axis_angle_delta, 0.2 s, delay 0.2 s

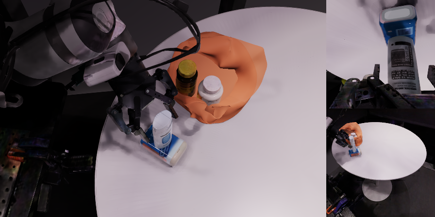R 462 137 101, 52 -44 -73, 64 77 -1, 74. Camera 505 -135 801, -5 41 -91, 99 13 0

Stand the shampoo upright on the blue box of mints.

position: -4.2 3.2 6.5; rotation: -0.34 -0.91 0.25 1.0
